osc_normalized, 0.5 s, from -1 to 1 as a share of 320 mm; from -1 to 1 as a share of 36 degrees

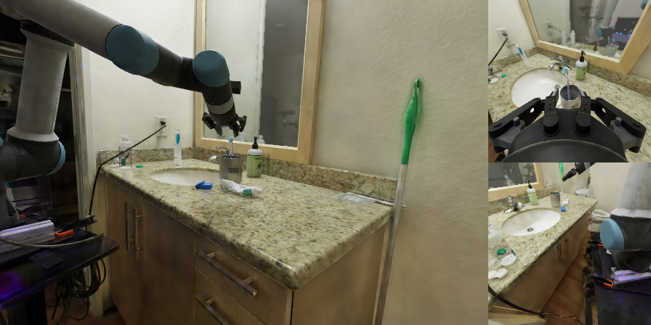R 442 -481 204, 82 25 -52, 27 -96 -5, 43. Camera -273 -846 222, 91 39 -15, 40 -92 4

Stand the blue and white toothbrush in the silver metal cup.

[0.003, 0.001, -0.002, 0.000, 0.000, 0.000, 0.00]
